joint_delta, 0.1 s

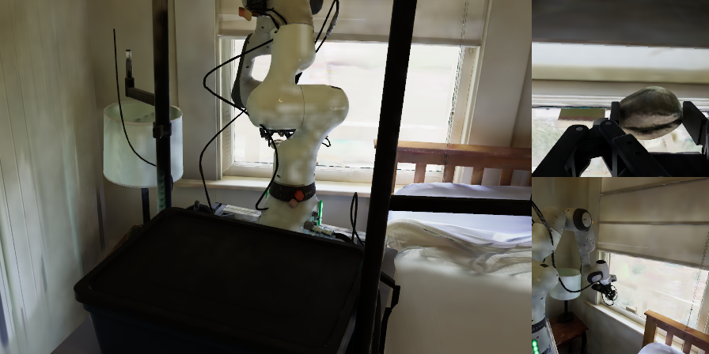R joints 33 29 -4 -133 32 186 -20, 543 229 78, 35 12 -93, -32 95 0, 61. Camera -1393 -417 872, 86 31 -41, 35 -94 3

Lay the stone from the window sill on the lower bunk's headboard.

R497492505494503497490460
